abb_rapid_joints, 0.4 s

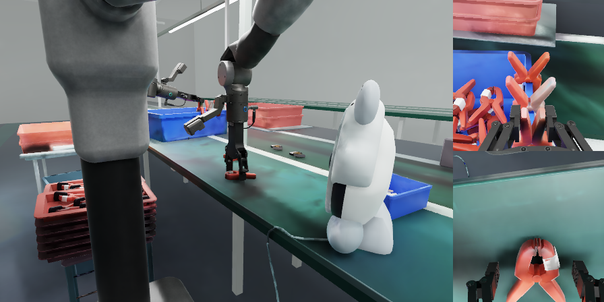R joints 103 24 -128 -114 -2 2 55, 289 -86 17, 0 0 -100, 11 99 0, 71. L joints 60 70 -38 -109 -75 -6 13, 470 511 180, 96 14 -25, 14 -99 0, 24. Camera -93 -682 242, 50 84 -23, 86 -51 0
T_ROB_R: MoveAbsJ [102.8,23.8,-128.4,-113.7,-1.8,2.4,54.8], vmax, fine, tool0;
T_ROB_R: g_MoveTo 71.3;
T_ROB_L: MoveAbsJ [60.4,69.8,-37.6,-108.9,-75.4,-6.3,13.3], vmax, fine, tool0;
T_ROB_L: g_MoveTo 23.9;

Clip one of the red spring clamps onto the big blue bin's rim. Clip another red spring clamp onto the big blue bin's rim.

T_ROB_R: MoveAbsJ [101.6,24.3,-127.5,-113.4,-2.1,2.8,55.6], vmax, fine, tool0;
T_ROB_R: g_MoveTo 30.8;
T_ROB_L: MoveAbsJ [60.3,70.5,-35.8,-108.2,-75.1,-7.3,14.0], vmax, fine, tool0;
T_ROB_L: g_MoveTo 72.3;
